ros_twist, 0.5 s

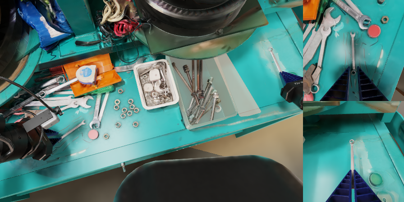R 404 -417 68, 82 14 -56, 17 -99 1, 7. L 266 291 39, 22 -34 -91, -84 -54 0, 18. Camera 143 15 752, 28 -2 -96, -8 -100 0

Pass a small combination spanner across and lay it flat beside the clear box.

right_twist: {linear: {x: 0.009, y: 0.004, z: -0.094}, angular: {x: 0.00, y: 0.00, z: 0.01}}
right_gripper: {position: 0.000}
left_twist: {linear: {x: 0.000, y: 0.000, z: 0.000}, angular: {x: 0.00, y: 0.00, z: 0.00}}
left_gripper: {position: 0.018}
